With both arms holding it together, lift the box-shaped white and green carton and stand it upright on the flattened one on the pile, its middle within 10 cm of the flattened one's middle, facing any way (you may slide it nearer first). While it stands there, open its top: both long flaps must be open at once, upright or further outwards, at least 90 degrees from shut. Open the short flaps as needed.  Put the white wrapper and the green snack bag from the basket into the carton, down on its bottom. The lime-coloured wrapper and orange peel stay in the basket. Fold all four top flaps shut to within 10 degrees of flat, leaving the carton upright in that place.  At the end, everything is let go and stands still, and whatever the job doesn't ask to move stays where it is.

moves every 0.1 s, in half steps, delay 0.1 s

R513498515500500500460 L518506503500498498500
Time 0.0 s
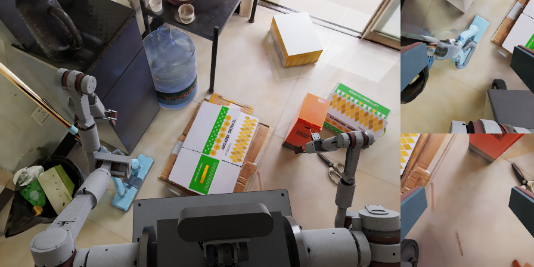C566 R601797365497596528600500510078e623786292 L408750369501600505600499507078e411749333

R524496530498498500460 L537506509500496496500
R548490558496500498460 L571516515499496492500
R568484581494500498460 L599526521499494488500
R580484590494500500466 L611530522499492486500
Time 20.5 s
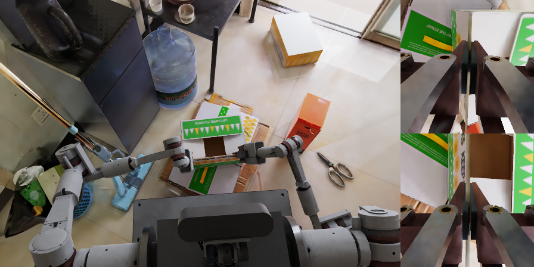C566 R531816367462588528488466593002e606791284 L484813360507593535489466593002e393752326

hold
Le498492506
Le498492506
hold
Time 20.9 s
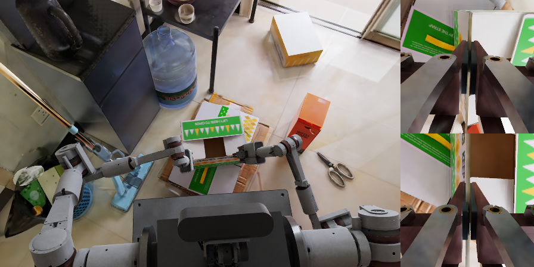C566 R531816366462589527488466593002e605791285 L484814360507594534489467594002e393752326

hold
hold
hold
R500500500498500500521 L500500500498500500520
R500500500498500500521 L500500500498500500520
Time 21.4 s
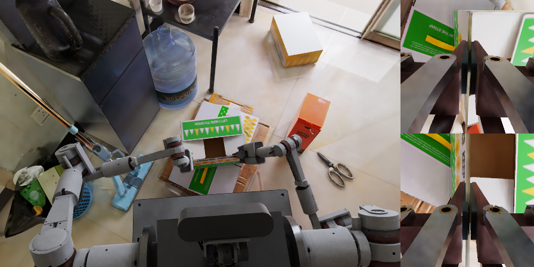C566 R531816366462589527488466593004e605791285 L484814360507594534489467594003e393752326

R500498502500500500516 L500500500500500500516
hold
hold
hold
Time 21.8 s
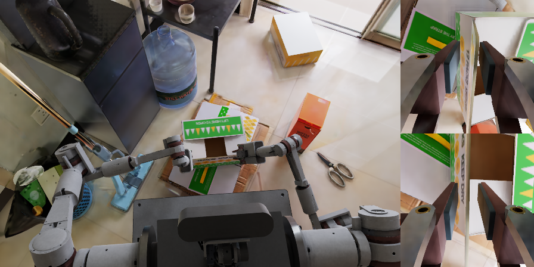C566 R531816367462588527488466593021e605791285 L484814359506594533489467594020e393752326

hold
R503498492 L500496494
R505494486 L501492486
R512482469 L504480466
R517470453 L506468450
R508450469500500502500 L499448458498496498500
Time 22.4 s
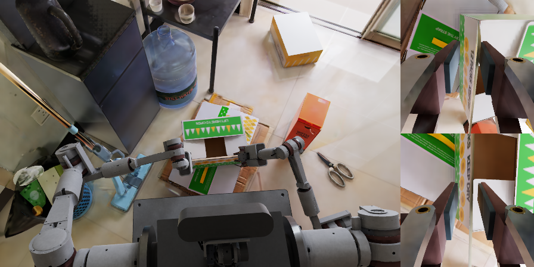C566 R533812361463589527488466593021e605791284 L483810353506594533488467594020e393750327

R497432488502500504500 L490430469496494498500e504464528
R473456534503496510479 L463448481488478497500e484464521
R450482575505494514479 L435470487480464499500
R448502586505494514490 L421482488476458498500
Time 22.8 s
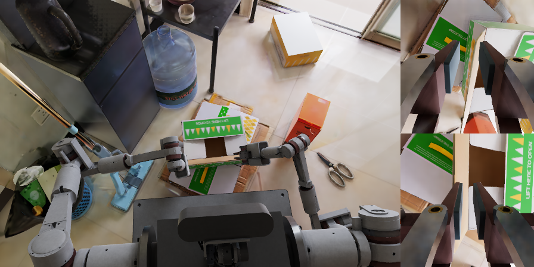C566 R530804364457586527488465593005e603790287 L478800348503596527476474594020e391746329

R446512584505494516500 L421486490474456496500
R455546567503496514500 L417488490474456496500e435484485
R464576550503496510500 L415490488474456498500e429476485
R469594540501496508500 L415490488474456498500
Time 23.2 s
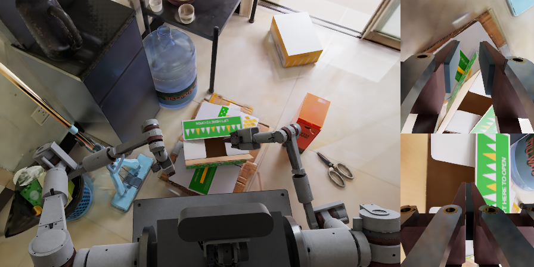C566 R518812382446579529489459590000e600789292 L458797344500600505443496582020e378745325

R471600538501496508500 L418486494478454496500
R475594534499496508500 L432490495486450499540
R482586531 L450492500494450502540
R488558531 L462492503498450502528e461482485
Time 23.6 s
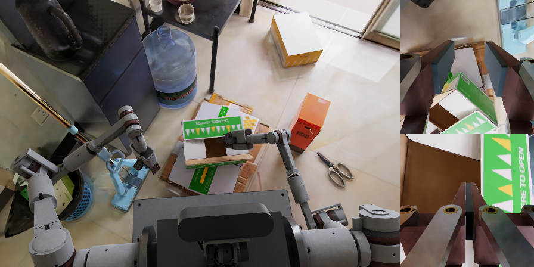C566 R513830389442576528488458590000e599789291 L445794343501600494419504559041e368743320

R494532534 L467492508502450502509e463478487
R496492526 L467492508504450502500
R497458518 L469492508504450502500
R496440522 L467494506504450502500
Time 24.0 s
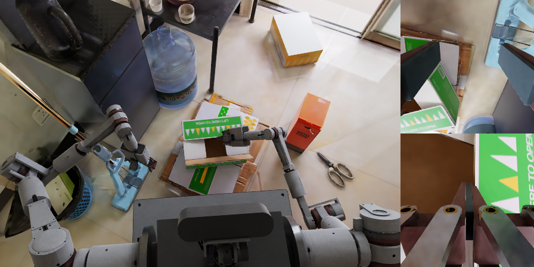C566 R512834395442576528488458590000e597788295 L438792344502600496403503523058e361741317

R496432526 L466494503504452502500e469482486
R495434538 L443494480498468502500e444466472
R492436548 L419494458492480501500
R490444555 L402496445488488501500
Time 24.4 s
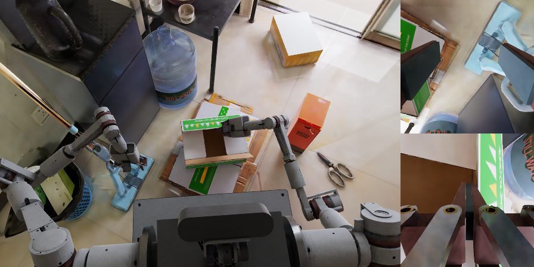C566 R510818402441576528488458590000e595783306 L425791341501600496400501492058e349735308

R487452563 L393498434484494499500
R485464571 L385498433486492499500e399418400
R484476575 L380498441488490501500e405400395
R485494573 L371500458492482503500
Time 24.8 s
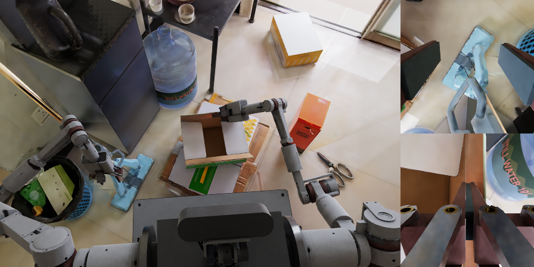C566 R508812415441576527488458590000e591777317 L406790328503599486401501487058e333725292

R485504573 L367504478498474506500
R490512547 L369510484503472508500
R494508528 L373512485507472509500e464396395
R501522482486500499500 L383522483517476509500e476392394
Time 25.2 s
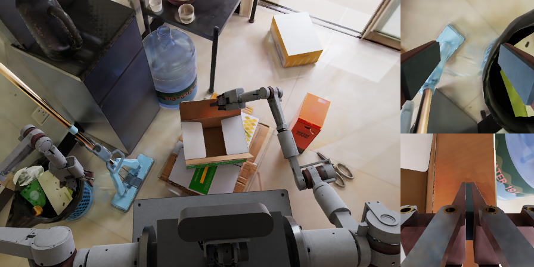C566 R506813428442576527488458590000e587770326 L376792323502599488405498468058e320703267

R508534442472498498500 L391528488525480512500
R512544421462498495500 L395534484525482514500
R515552407454498493500 L397536482525482514500
R512546417458498493500 L405534483525482512500
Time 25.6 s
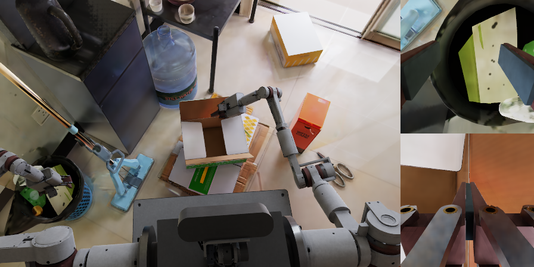C566 R508821414444582509486480597000e587769327 L357798323496600507410499456058e318684250

R511540427464498495500 L403534481525482512500
R505522458480500499500 L431524483517488509500e509474461
R501508488494500500500 L457516487508494507500e504496472
L486506501506496500500
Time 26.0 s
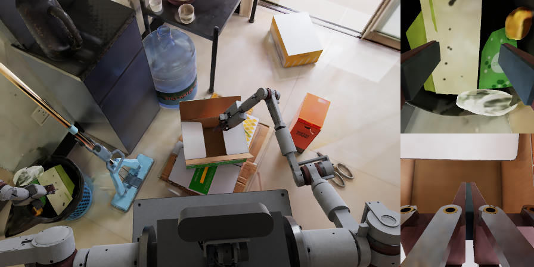C566 R510829401446584490485502599000e586768329 L340804320486597522415500447058e321673240

hold
hold
hold
hold
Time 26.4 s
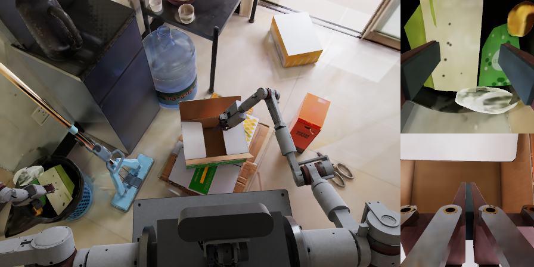C566 R510828402446584490485502599000e585768329 L339805320486596522416501446058e321674239

R486518497500500500505 L499518510
R470536494 L501534520500500502500
R457554489 L504550532502500504500
R449566486 L505564538
R453546487 L504556526
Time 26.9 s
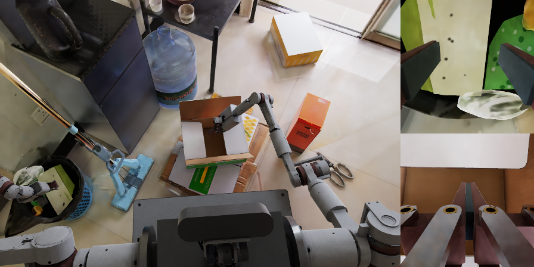C566 R502837400445583490485502599000e582767328 L339812326484596524416500446058e319680245

R461524491 L499544516
R474488496 L497534508
R488456499 L496528506
R494446502 L498516502500500500495
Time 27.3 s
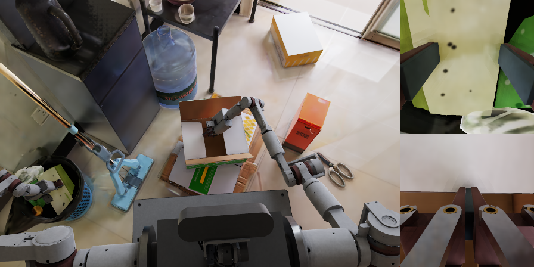C566 R495839399446583490485502599000e577765328 L338821329484596524416500446058e318687251

R494442502 L500508500500500500495
R486438501 L500502500500500500490
R476432500 L500500500500500500490
R462436499 L500500500500500500490
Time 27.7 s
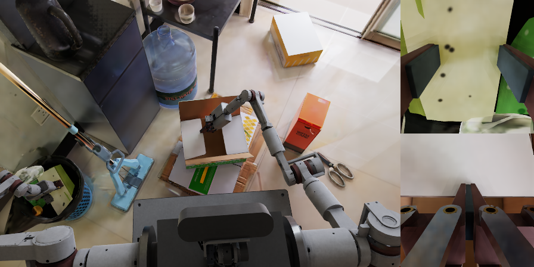C566 R492825399446583490485502599000e575764329 L338823329484596524416499446050e318688251

R452440496 L500500500500500500490
R440450494 L502486496500500500495
R434460493 L505474492500500500495
R426474491 L507460490500500500495
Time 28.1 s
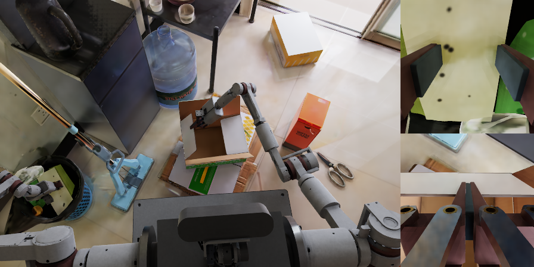C566 R482814398445583490485502599000e570760331 L338822328484596523416499446049e318687251

R424488490e461466513 L509448491500500500505
R423504488e461464511 L505428492
R429518489 L502416494498500498500
R445516490 L500416496e508480446
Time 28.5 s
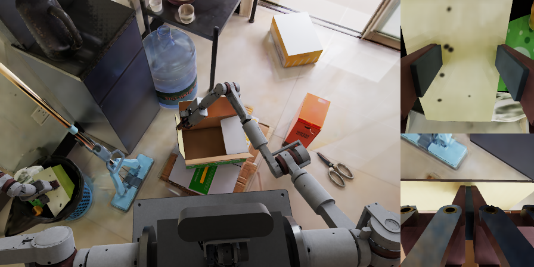C566 R466813396445583490485502599000e562753333 L340809325485596522416499446049e319681245

R463512491 L498418498498500498500e508490448
R502492498 L503444510
R538472503 L499480508
R569458511 L500496500
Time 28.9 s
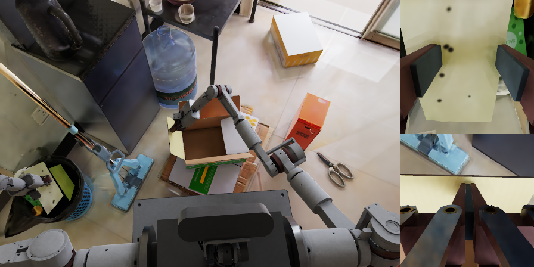C566 R462813395446583490484502599000e559751333 L340796326486597522416500445049e320677237

R585450510
R563462511
R538480507
R516492501
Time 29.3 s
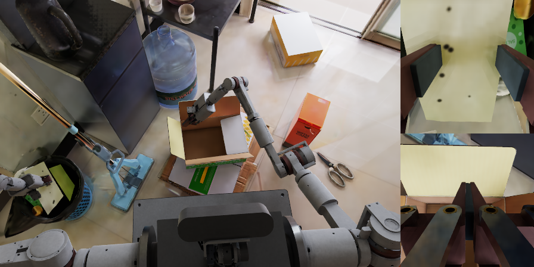C566 R476804397446583490485501599000e567756334 L340796326486597521416500446049e320677237

hold
hold
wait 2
R516496505 L520498499494504498500
R531492510 L538494497488508495500
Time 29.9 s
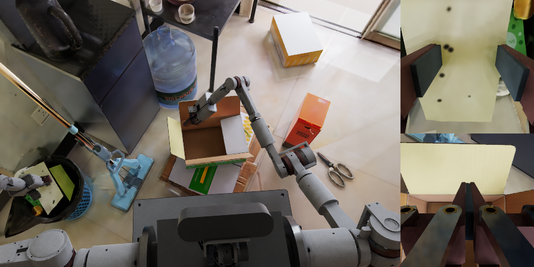C566 R478804397446583490485502599000e569757334 L341796325486597520416499446049e320678238

R561484523 L576490498479516490500
R584478530 L607486494469520486500
R600478535502502498500 L626484499467524484500
R600478535504502496500 L630484502467526486500
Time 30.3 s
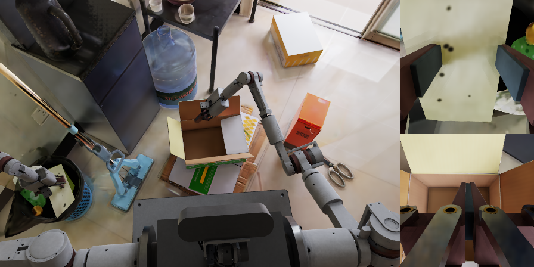C566 R495800402446584490485502599000e577758336 L362793322497600498409497459049e319688254

R597484539515502493500 L634486506477528488500
R591490541523502490500 L635490512485528489500
R587496539529504486500 L631494516492528493500
R585498538533506484500 L631496522500526496500
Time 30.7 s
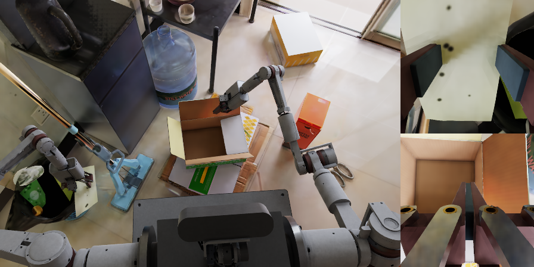C566 R514796411452588505487487598000e589761336 L390791324502599485402499478049e323703279

R584500536533506484500 L626498537506520496500
R582498536533504484500 L621500551510514499500
R566502527525502488500 L618502561512510501500e578564610
R549502520519502491500 L613502570514508501500e587562601
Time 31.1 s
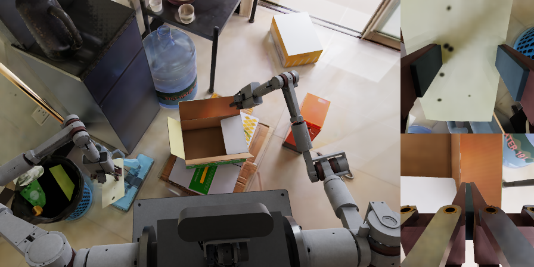C566 R531796418462589527487467593000e599767332 L414790334500600491401499488049e336714303

R527502510510502495500 L617502575514506497500
R510500501 L611504574512506495500
L600508580506502494500
L598510587503500490500e588544557
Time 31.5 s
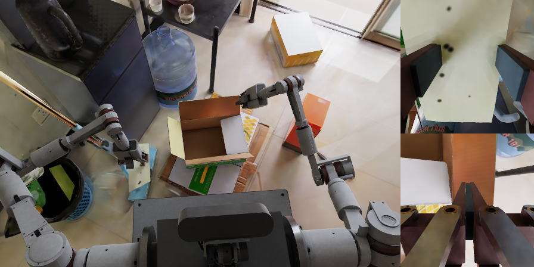C566 R534796419465588531487462592000e603768330 L434792349502600499400502491050e352723319

L596512589501498488500e587546546
L594512589501496488500
L596514587501498488500
L596516581499498488500
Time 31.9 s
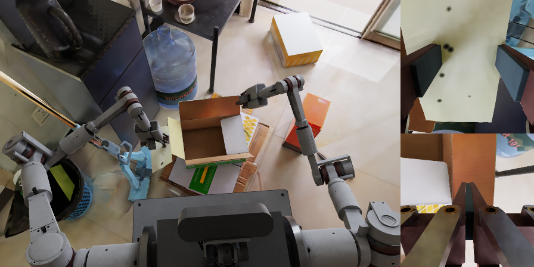C566 R534796419465588531487462592000e603768330 L454794369510599501401510489050e370730329

L595522571499498488500e588532527
L598528563501498488500e589534519
L598532555501498488500
L596532551501498488500
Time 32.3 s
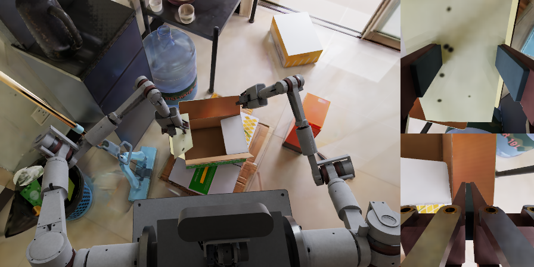C566 R534796419465588531487462592000e603768330 L475799385519598502403519487050e388735335

L585544544501498488500
L576556534499498492500
L555572518
L538588507500500498500
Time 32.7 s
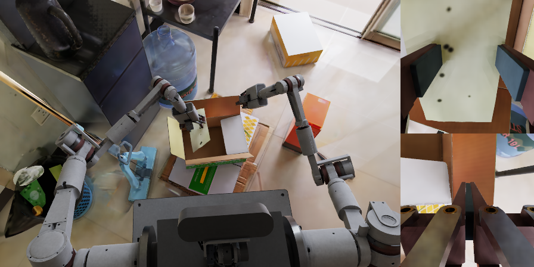C566 R534796419465588531487462592000e603768330 L492810394526597503405526486050e403739336

L532598500
L530596498
L530600498
L528598498
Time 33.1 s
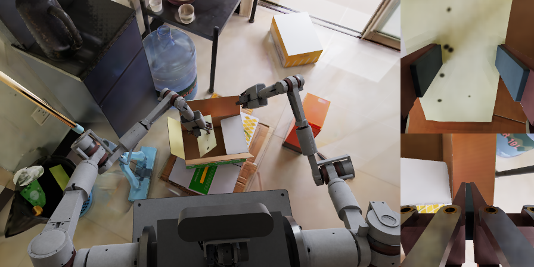C566 R534796419465588531487462592000e603768330 L499833396527596504405527486050e414746333

L526592496
L526584496
L520568499
L518554497
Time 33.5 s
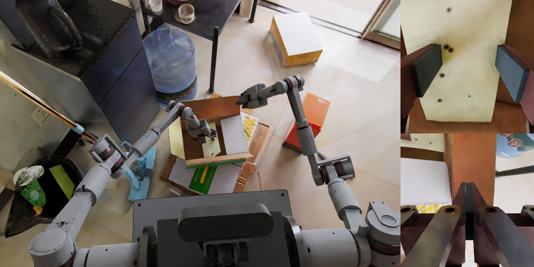C566 R534796419465588531487462592000e603768330 L504849396527596503405527486050e424749331

L510538497
L508522497
L504510498
L502504500
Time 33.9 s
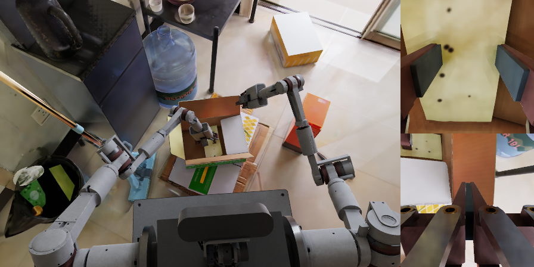C566 R534796419465588531487462592000e603768330 L506856396527596503405527486050e431749330

hold
hold
hold
hold
L500500498500500500517
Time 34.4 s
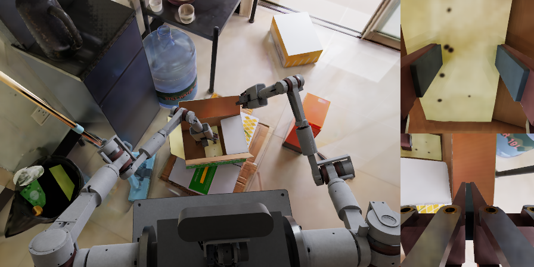C566 R534796419465588531487462592000e603768330 L506857396527596503405527486050e432749330

L500502498498500500517
L500502500498500500512
L498500500
L496490498
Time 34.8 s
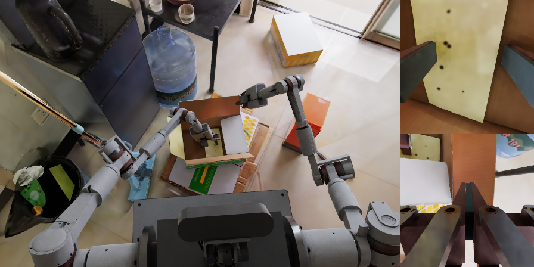C566 R534796419465588531487462592000e603768330 L506857395527596502405527486064e432749330

L494480498
L486456499
L480436501
L472412502500500500513
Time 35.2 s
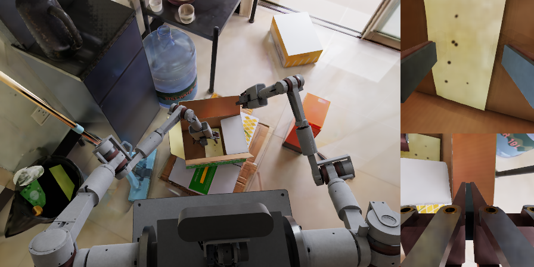C566 R534796419465588531487462592000e603768330 L504850394527596502405527486064e425749331

L468394502500500500513
L464388501502502500510
L464382501
L458386499502494502500
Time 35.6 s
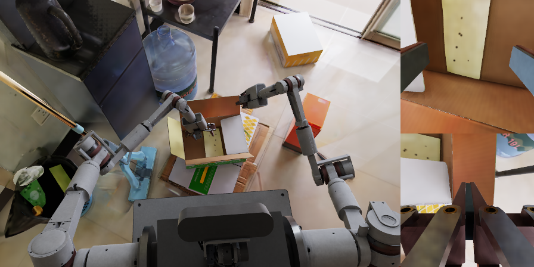C566 R534796419465588531487462592000e603768330 L498827394527596502405527487076e411745334

L454388495502488504500
L437402481501474510500
L424412470503462516500
L416424464505456518500
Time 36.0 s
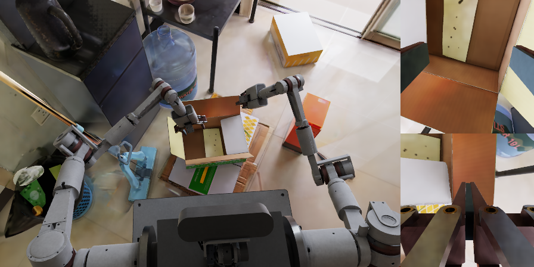C566 R534796419465588531487462592000e603768330 L486805389520598506407521471076e399738336

L411426461507450519500
L405434461505452518500
L398438462505454518500
L394444464505456518500
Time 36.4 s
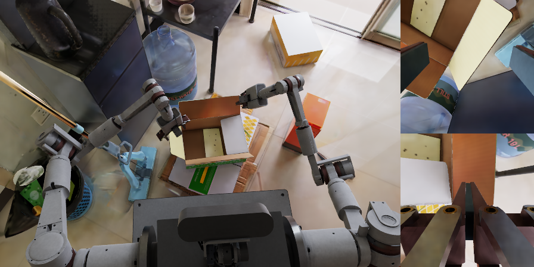C566 R534796419465588531487462592000e603768330 L463789378499599513424508436076e387733336

L394450466503458518500e469500490
L394450466503456516500e473506486
L396452462503456514500
L394458466503458516500
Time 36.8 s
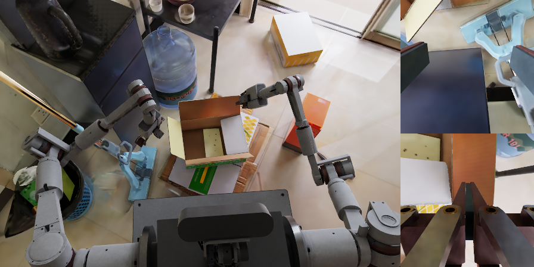C566 R534796419465588531487462592000e603768330 L442779372483598514446502416076e380731334

L396462470503460516500
L401480477501464514500
L405494481501468512500e462514473
L417504486501474510500e464518471
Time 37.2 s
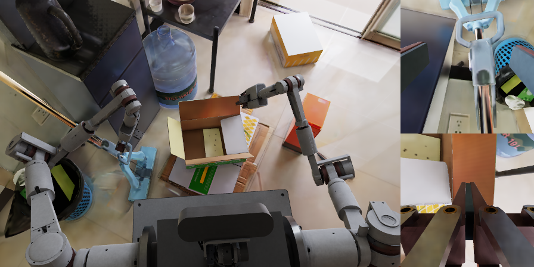C566 R534796419465588531487462592000e603768330 L420772365468594509472499404076e371729330

L431512487499478508500
L456508493500486504500
L476504498500494502500
L490500501
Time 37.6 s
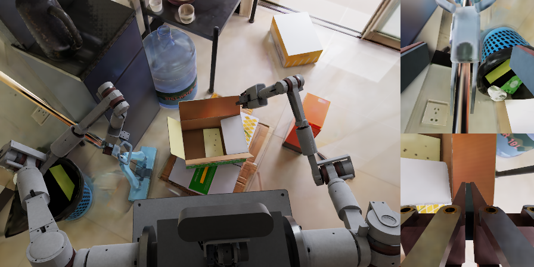C566 R534796419465588531487462592000e603768330 L407774363463593505485499401076e365731326

hold
hold
hold
L496518504500500500491
L490538505500498500491
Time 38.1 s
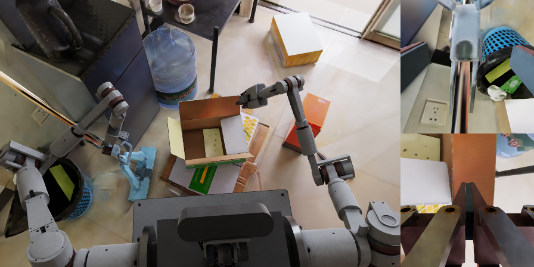C566 R534796419465588531487462592000e603768330 L407775364463593505486500401075e363732324

L479558507500498500493
L475568510
L476560504
L480548501
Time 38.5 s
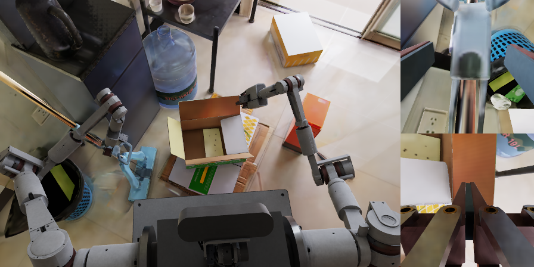C566 R534796419465588531487462592000e603768330 L403786365463593505487501401068e361735321

L486534499
L490522499
L494510500500500500460
L498502500500500500460
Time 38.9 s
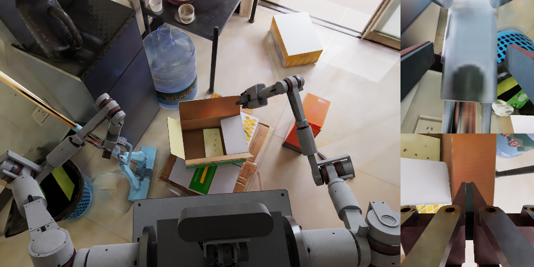C566 R534796419465588531487462592000e603768330 L400793365463593505487500401058e358737317

L500502500498500500460
L500502500498500500460
L500500500500500500460
L500500500500500500460
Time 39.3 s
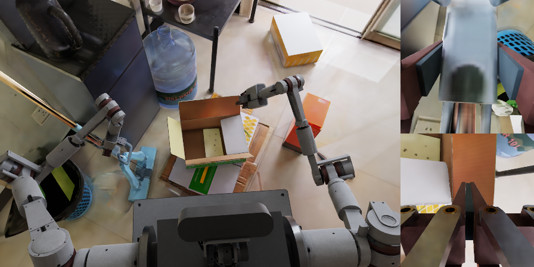C566 R534796419465588531487462592000e603768330 L400793365463593504487500401045e358737317

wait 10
L500496500
L500494500
L500492500
L500490500
L496492498500506500490
L492494497502510500490
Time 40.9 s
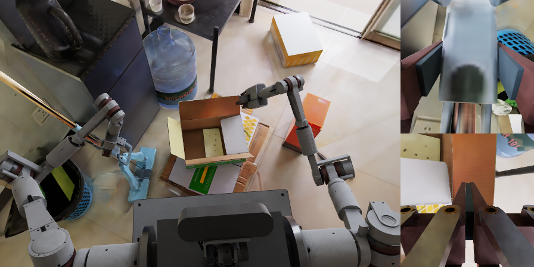C566 R534796419465588531487462592000e603768330 L400792364463593504487499401045e358737317

L488498493500512502490
L487498491500512502490
L485498489500516502490
L483498489502516502490
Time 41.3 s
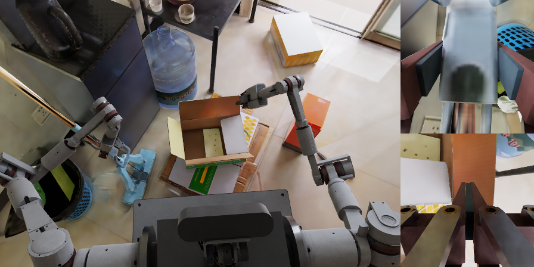C566 R534796419465588531487462592000e603768330 L398792363463592508477499403045e354735315

L483498489502516502490e469474484
L485500489500514502490e469470486
L485498491500512502490
L486498493502512500490
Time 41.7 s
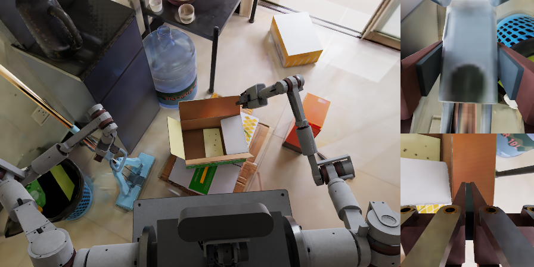C566 R534796419465588531487462592000e603768330 L394792360463592513464498407045e348731311

L490500493502508500490
L492500495500506500490
L498504498
L498508500
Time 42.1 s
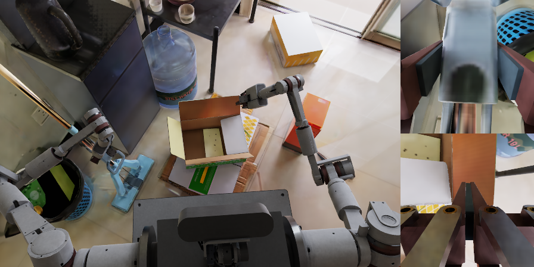C566 R534796419465588531487462592000e603768330 L393792359464592515459499409045e345729309

L500508500e498486504
L500506500e498484506
hold
hold
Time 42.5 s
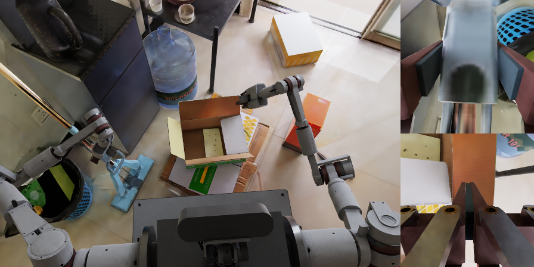C566 R534796419465588531487462592000e603768330 L393793360464592516459499409045e345727309

hold
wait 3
L500500500500498500527
L500500500500498500527
L500500502502500500525
